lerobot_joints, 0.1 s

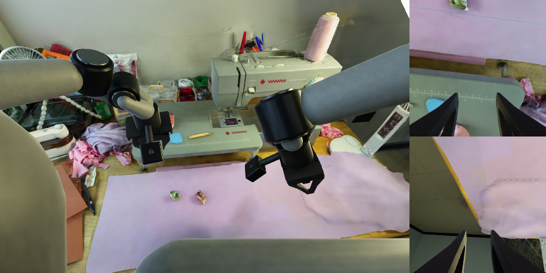R joints -94 34 -101 -126 25 86 -58, 299 -167 151, -17 -47 -86, 98 -11 -13, 25. L joints -63 68 -66 -115 -32 -35 -67, 421 192 139, 7 3 -100, -25 97 1, 39. Torso joints 560. Base. Camera 65 60 545, 70 0 -72, 0 -100 0
{"right_j1.pos": -94.0, "right_j2.pos": 34.4, "right_j3.pos": -101.3, "right_j4.pos": -125.5, "right_j5.pos": 24.7, "right_j6.pos": 86.4, "right_j7.pos": -57.7, "right_grip.pos": 28, "left_j1.pos": -62.9, "left_j2.pos": 68.3, "left_j3.pos": -66.2, "left_j4.pos": -115.1, "left_j5.pos": -32.0, "left_j6.pos": -34.6, "left_j7.pos": -67.4, "left_grip.pos": 44, "t1.pos": 560.0, "forward.pos": 0.0, "left.pos": 0.0, "turn_left.pos": 0.0}

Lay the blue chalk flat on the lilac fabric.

{"right_j1.pos": -94.0, "right_j2.pos": 34.4, "right_j3.pos": -101.3, "right_j4.pos": -125.5, "right_j5.pos": 24.7, "right_j6.pos": 86.4, "right_j7.pos": -57.7, "right_grip.pos": 29, "left_j1.pos": -62.9, "left_j2.pos": 66.7, "left_j3.pos": -65.6, "left_j4.pos": -113.8, "left_j5.pos": -31.7, "left_j6.pos": -34.6, "left_j7.pos": -67.8, "left_grip.pos": 59, "t1.pos": 560.0, "forward.pos": 0.0, "left.pos": 0.0, "turn_left.pos": 0.0}
